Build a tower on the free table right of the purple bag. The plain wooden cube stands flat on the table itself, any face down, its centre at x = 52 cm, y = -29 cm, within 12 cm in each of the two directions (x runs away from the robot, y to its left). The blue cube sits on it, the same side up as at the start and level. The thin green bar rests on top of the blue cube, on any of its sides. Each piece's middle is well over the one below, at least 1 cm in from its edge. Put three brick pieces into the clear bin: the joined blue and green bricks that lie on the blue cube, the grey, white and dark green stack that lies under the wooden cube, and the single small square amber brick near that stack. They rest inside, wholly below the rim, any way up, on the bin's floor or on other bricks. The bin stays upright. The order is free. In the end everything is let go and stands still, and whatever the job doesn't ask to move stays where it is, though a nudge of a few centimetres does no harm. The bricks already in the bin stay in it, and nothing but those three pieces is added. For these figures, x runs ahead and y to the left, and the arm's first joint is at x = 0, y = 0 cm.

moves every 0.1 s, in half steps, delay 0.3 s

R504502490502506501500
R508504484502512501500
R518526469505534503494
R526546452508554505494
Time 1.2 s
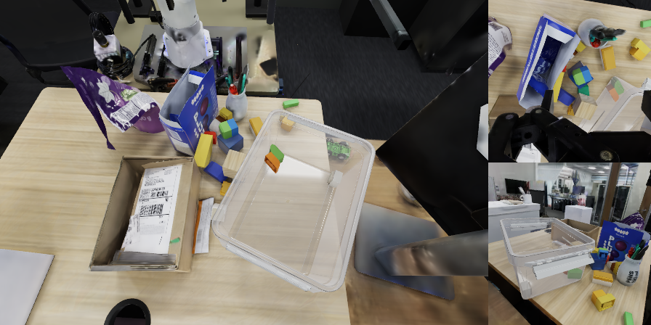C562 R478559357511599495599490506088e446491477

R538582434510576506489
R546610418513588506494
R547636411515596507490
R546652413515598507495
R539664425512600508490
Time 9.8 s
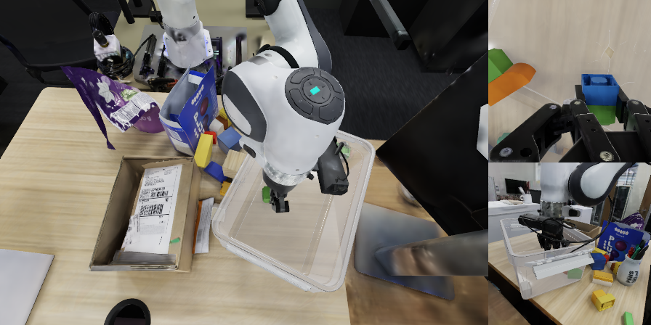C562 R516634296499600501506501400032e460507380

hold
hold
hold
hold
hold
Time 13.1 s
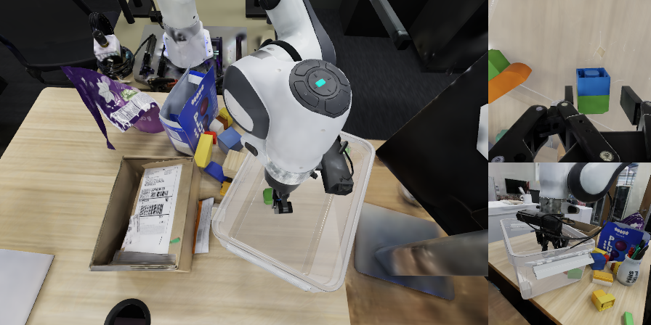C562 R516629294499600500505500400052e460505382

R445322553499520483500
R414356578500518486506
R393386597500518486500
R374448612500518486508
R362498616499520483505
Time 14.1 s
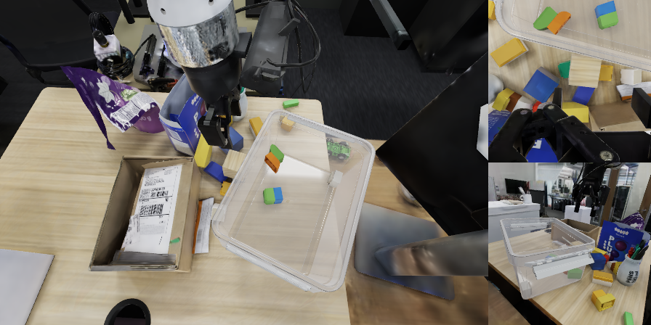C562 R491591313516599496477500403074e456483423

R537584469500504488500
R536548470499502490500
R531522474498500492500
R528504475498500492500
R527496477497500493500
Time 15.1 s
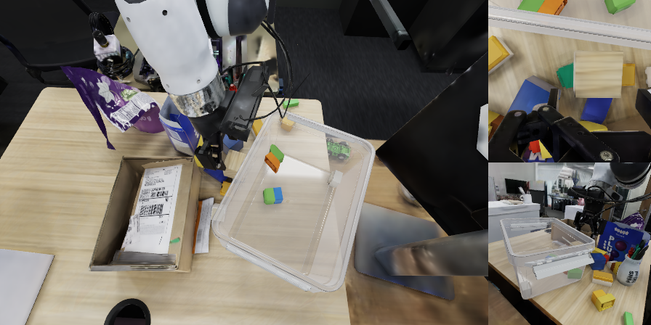C562 R490615314521597493469500405079e454485413

R503504495
hold
hold
R496498502
R496498502
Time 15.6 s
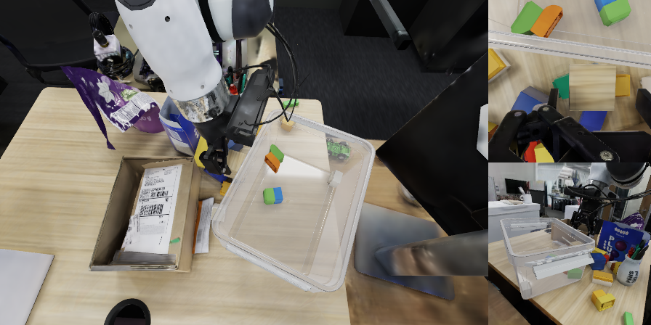C562 R492615311523597493468500405079e454486410

R496498502
R496498502
R496498502
R496498502
R496498502
R496498502
R496498502
R496498502
R496498502
R496498502
R496498502
R498498503
R498500503
R498500503
R497502505
R498502503
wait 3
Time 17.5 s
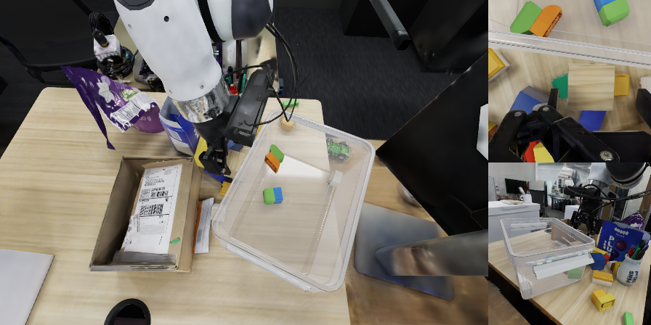C562 R492615311523597492469500405079e454486410

hold
R504514500
R506528502
R512544500
R517556496
R519558493
R520554491
R516540489
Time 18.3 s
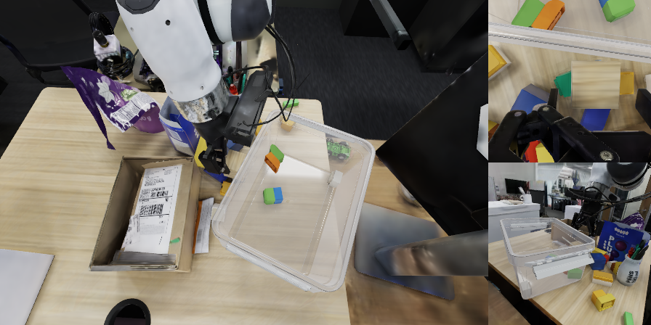C562 R492618312523597493468500405079e454486410

R512528489
R510518488
R509512487
R508512488
R509512489
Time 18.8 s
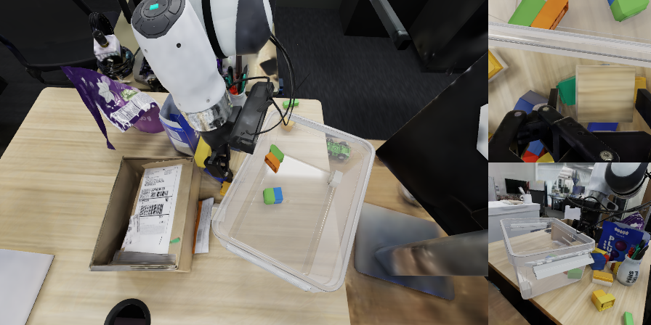C562 R493624313524597493468501405079e453488405

R509510489
R508508491
R506504490
R503502492
R500500496
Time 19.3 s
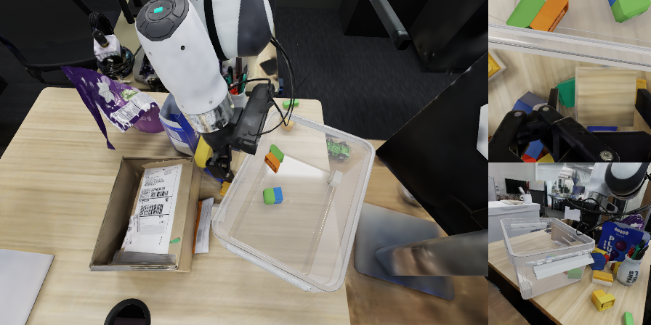C562 R494625313523597493470500405079e453489404

hold
hold
hold
hold
hold
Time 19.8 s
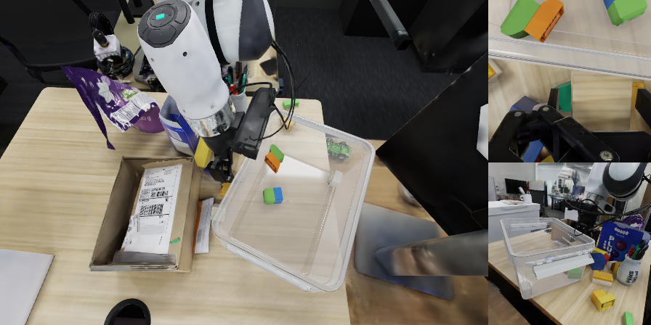C562 R494625311523597493469500405079e453489403

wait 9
R499498502500500500460
R499498502500500500460
R499498502500500500460
R499498502500500500460
R499498502500500500460
R499498502500500500460
R499498502500500500460
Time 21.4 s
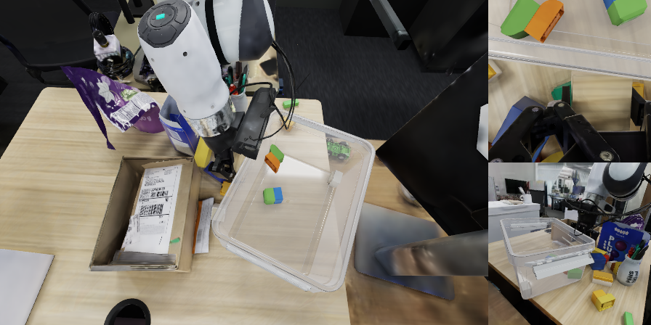C562 R494625311523597493469500405055e453489403

R499498502500500500460
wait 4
R495480504
R490460505
R479416518
R468378527
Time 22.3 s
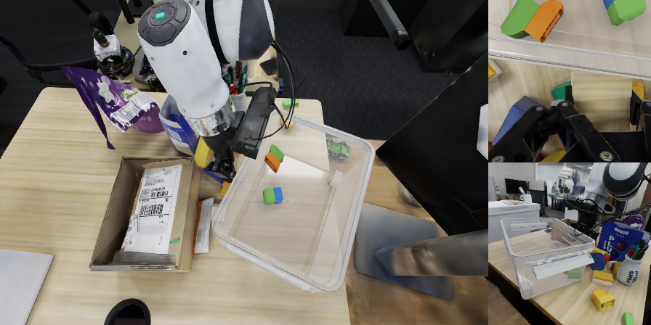C562 R494625311523597492469500405052e453489404

R452344538
R439324547
R417324549
R400332545
R376358534
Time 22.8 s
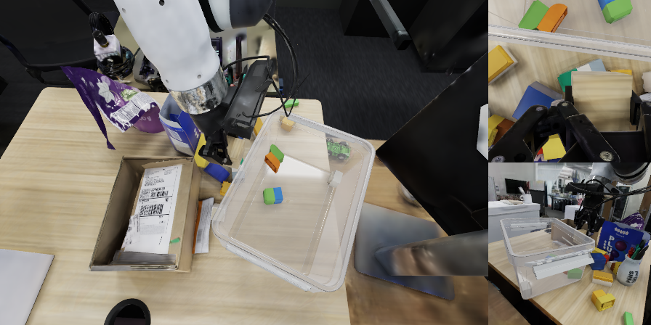C562 R490609314523597494468501405052e455485417

R358380521
R341412503
R331434487
R321460468
R317480456
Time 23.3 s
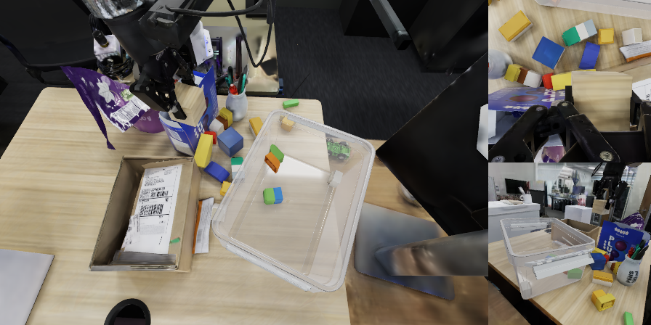C562 R470580321522597492467500406052e456481440

R314502445
R313520440503494499490
R315544436504494500490
R316564435504494500490
R327592437506494499490
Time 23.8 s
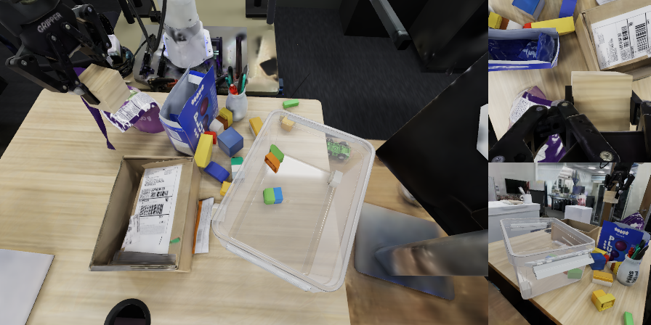C562 R437572320523597490466498406052e452481439

R334614437503494499490
R351642440502494501490
R364662442
R389678448
R405688451
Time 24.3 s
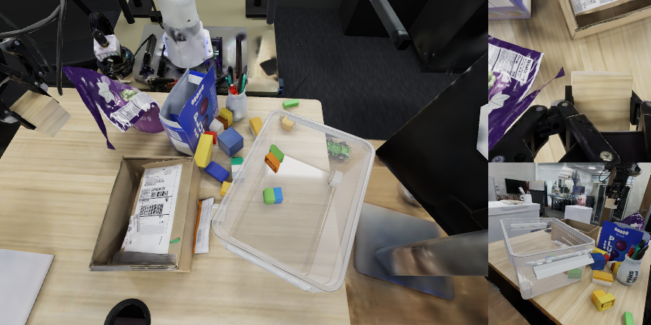C562 R407583315523597492466500406052e443483423

R423682453
R433674457
R447644461
R456618465
R467586470
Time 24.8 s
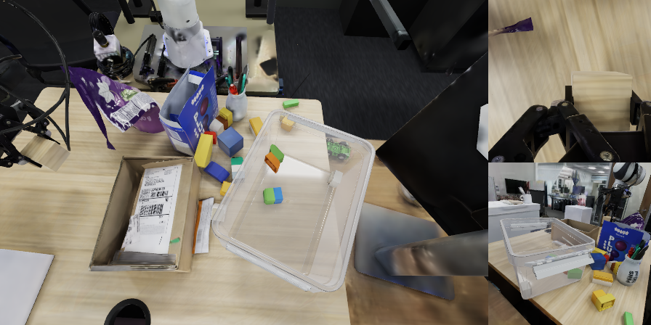C562 R390613311522597494467501406052e432490404

R475564472
R480544475
R483530478
R485524479
R487520480
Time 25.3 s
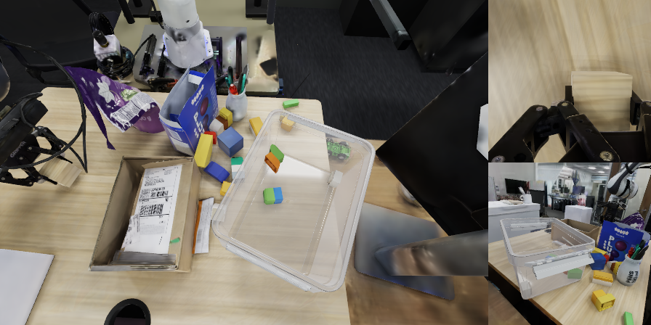C562 R385630309523597494467502405052e426498394

R486522481
R487522482
R488522485
R490518489
R495510492
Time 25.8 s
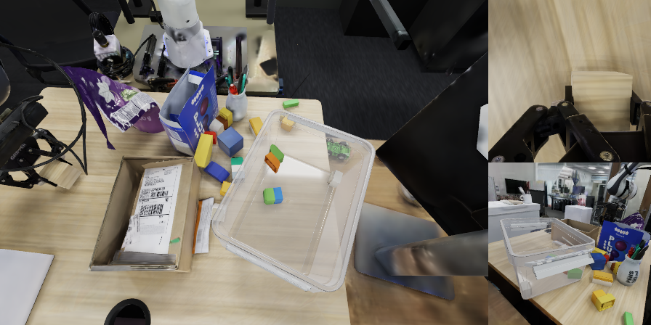C562 R385631308523597493468501405052e425499393

R500502496
R504496498
R504496500
R503496502
R502496504
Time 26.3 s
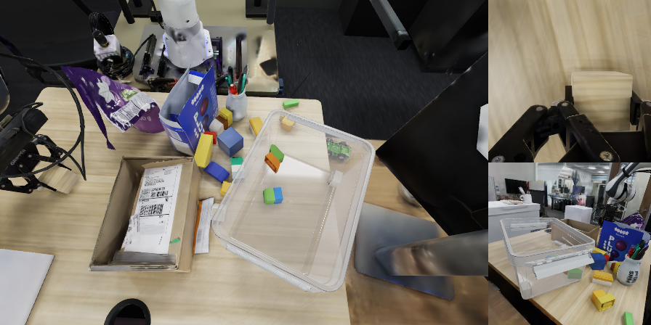C562 R383634306523597492468500405052e424501391

R502496504
R502496504
R502496504
R502496504
R502496504
R502496504
R502496504
R502496504
R502496504
R502498504
R502498504
R502500504
R502500504
R502500504
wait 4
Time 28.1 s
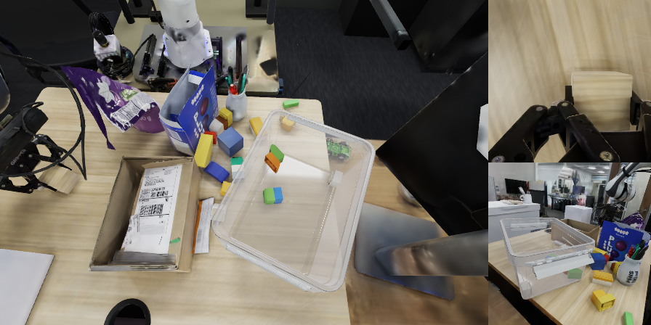C562 R383633306523597492469500405052e424501391

hold
R500500500500500500529
R500500500500500500529
R500500500500500500529
R500500500500500500522
R500502500500500500514
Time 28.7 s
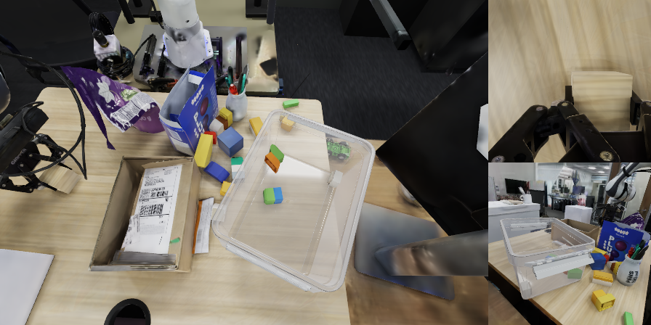C562 R384633307523597492469500405055e424500391

R500502500500500500505
hold
hold
hold
hold
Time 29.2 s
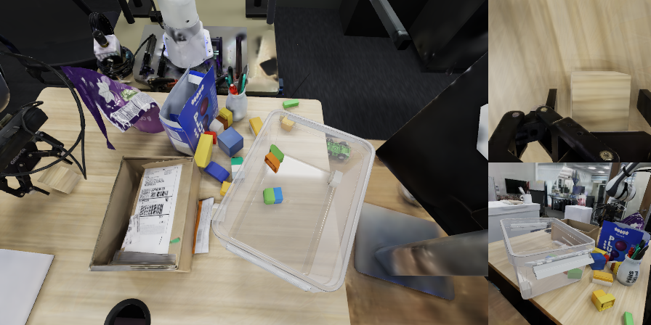C562 R384633307523597492468500405081e424500392

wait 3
R498484499
R498464499
R509422496499494502500
R522384495501488503500
R547354497500478507500
R569338499501472510500
R601346505500466512500
R622362517500464512500
R643392530501462513500
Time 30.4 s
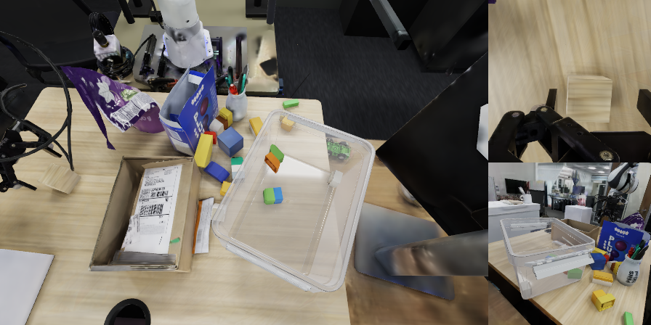C562 R387618305523597492474498403081e428495398

R652414540501462513500
R661438546501464513500
R663452550501466513500
R664466552501468513500
R664474552501468513500
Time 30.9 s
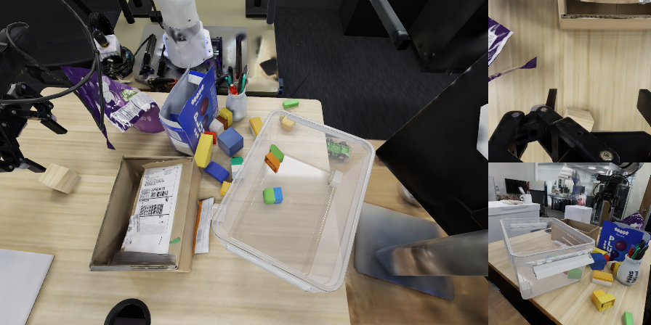C562 R411594305519598494497495400081e440486412

R662478551501468513500
R661480549500470512500
R660484548500470512500
R658486546500468512500
R655502547500464512500
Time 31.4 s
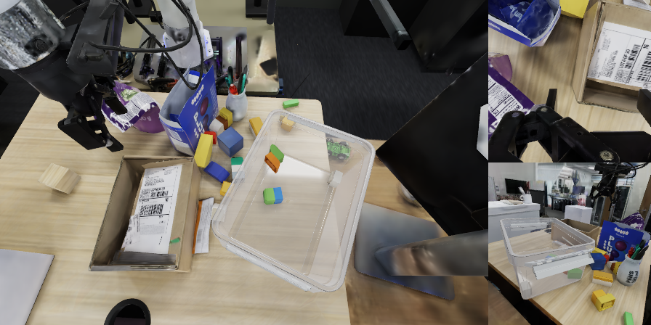C562 R445589312515599498518495402081e449482425

R654516549500462512500
R636552551500458512500
R621582552500456512500
R580620546498456511495
R550648541499458509495
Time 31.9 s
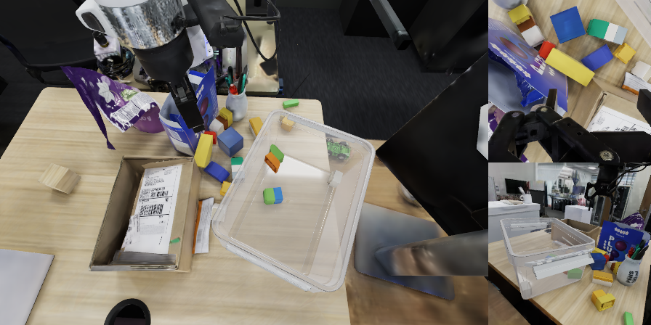C562 R477589322510600502539498408081e455481432

R518650528500464507500
R501642517501468503500
R499608502500478500500
R503580492498484499500
R505546484498490499500
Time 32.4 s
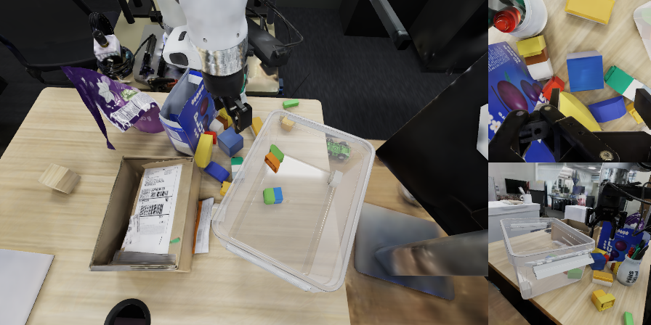C562 R490611333502600504559502419076e457482427

R506522480497492501500
R506508480497492501500
R506502480497492501500
R506500480497494501500
R506500480497494501500
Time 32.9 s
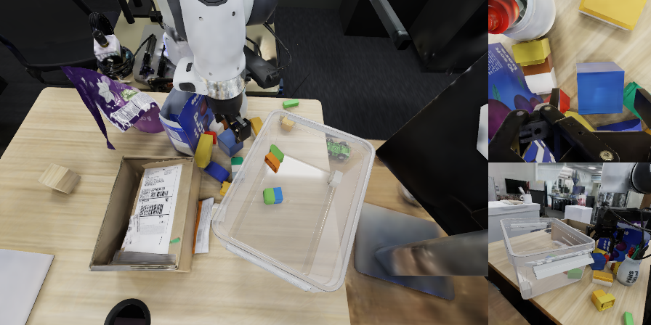C562 R489623335502600505563503423076e457484419

R506500483
R507502485
R505502489
R503502495
R501502498
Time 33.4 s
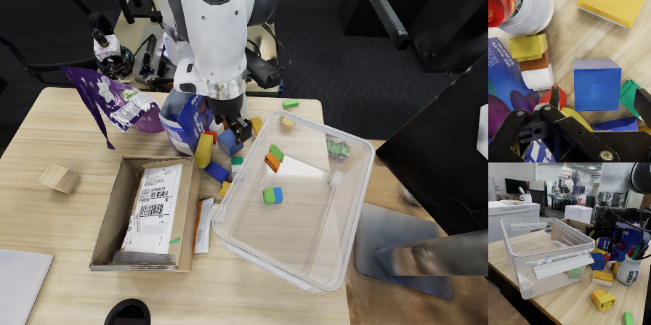C562 R489623334501600504565502424076e457484418

hold
hold
hold
hold
R498510503
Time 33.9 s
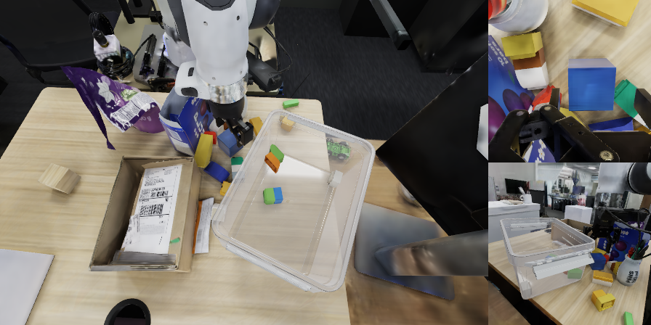C562 R490624333502600504565502424076e457485416

R498522503
R498534506498500499500
R499544509
R498544511
R498540511
R496526510
R497514508
R497506508
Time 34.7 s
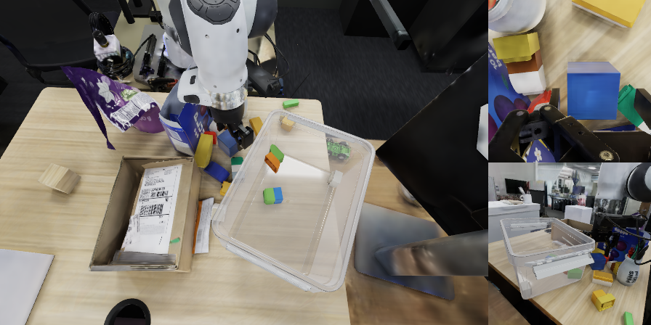C562 R490629333502600504567501425076e456486412

R497502508
R497502508
R497502508
R497502508
R498500506
R498498503
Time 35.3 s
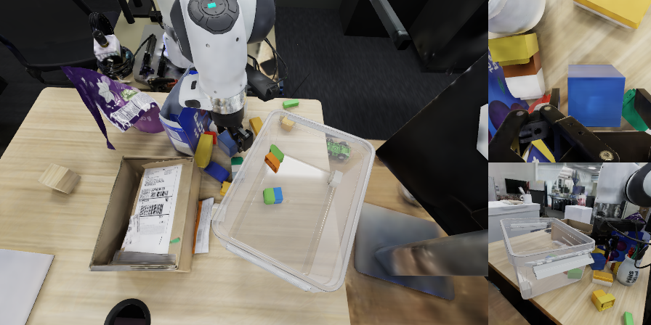C562 R490631333503600504567501425076e456486410

R498496503
R497496501
R497496501
R497496501
R497496501
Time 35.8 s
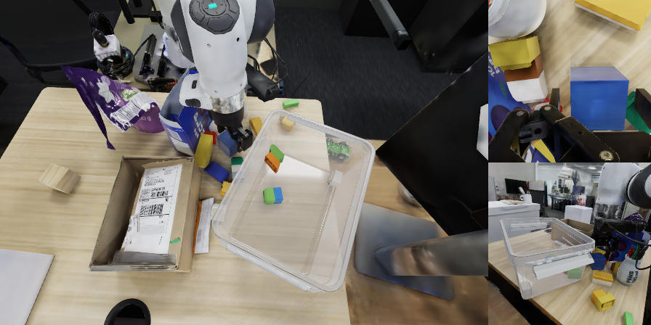C562 R490632334502600504565501424076e457486410

R499496502
hold
hold
hold
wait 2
R500500500500500500460
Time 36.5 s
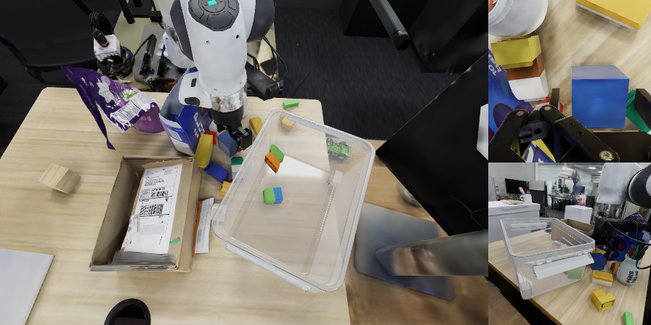C562 R490631334502600503565501424076e456486411

R500500500500500500460
R500500500500500500460
R500500500500500500460
R500500500500500500460
R500500500500500500460
R500500500500500500460
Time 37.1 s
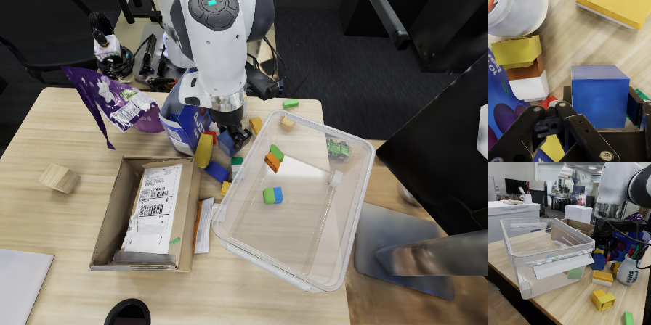C562 R489631334502600503565501424053e456486411

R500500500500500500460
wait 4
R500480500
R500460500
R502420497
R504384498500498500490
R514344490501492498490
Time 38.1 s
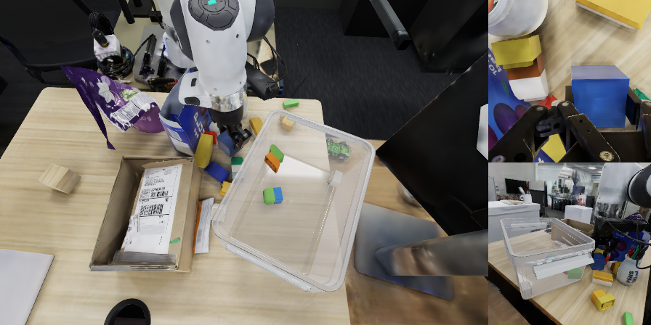C562 R489631334502600503565501424051e457486413

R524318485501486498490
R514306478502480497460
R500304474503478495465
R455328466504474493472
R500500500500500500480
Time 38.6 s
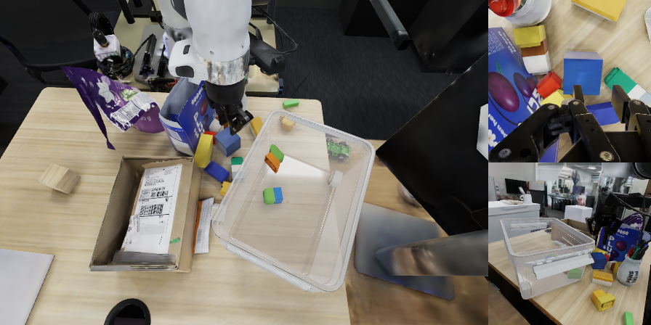C562 R489609331500600501567501426032e456482426

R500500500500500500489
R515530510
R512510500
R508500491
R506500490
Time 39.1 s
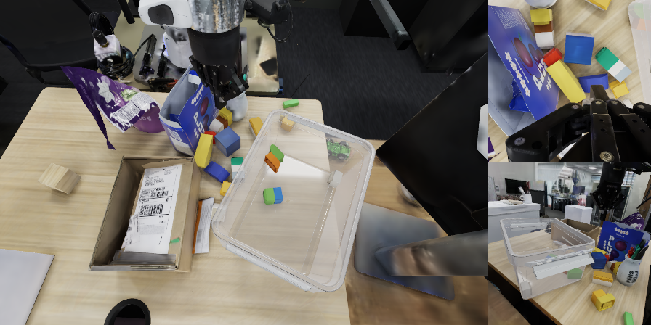C562 R487591329498600500571501430000e456481437

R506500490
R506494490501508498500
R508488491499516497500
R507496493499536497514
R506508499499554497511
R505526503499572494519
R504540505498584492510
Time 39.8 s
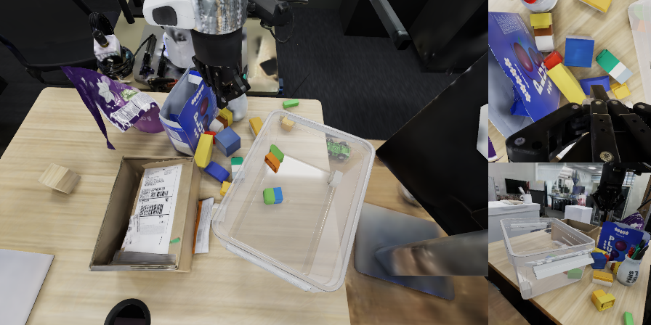C562 R487591329498600500568501427002e456481437

R503560507498590492520
R502572508499594490511
R504580509501594491521
R505586508502596489512
R507586504502596489521
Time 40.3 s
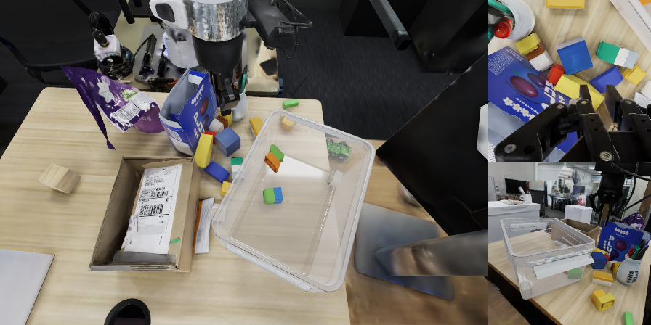C562 R487595330499600498529499404027e457481436

R508584503500596488513
R509582501502596489521
R509580501503596488514
R508576498503584488516
R507574497502572489511
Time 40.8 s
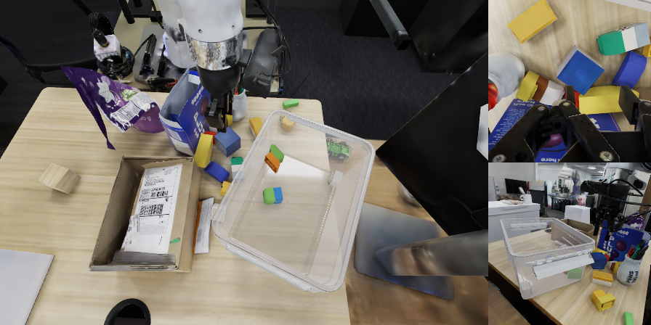C562 R487609331502600497470497405051e458482431

R508568495503546492500
R508564495502528494500
R505546496502512497500
R503530495502506497500
R500516496
